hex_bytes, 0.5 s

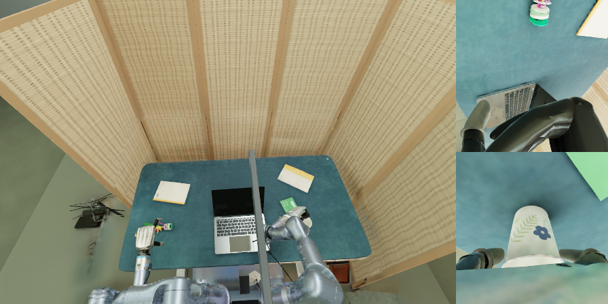R 401 1205 463, 46 85 -23, 48 -2 88, 63, tips -13 85 125, -29 140 145, -33 74 91, -46 78 77, -59 77 63. L -359 1077 369, 52 73 44, -20 -40 90, 96, tips 8 79 128, 13 166 132, 34 86 85, 42 90 62, 55 91 47. Camera 1272, -2 78 63, 100 2 0

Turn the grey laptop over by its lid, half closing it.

7FE7F98047FD7FE7F317E7F17A883C80F87F7F1800800800800800800800800800800800800800800800000800800800800800800800800800800800800800800800
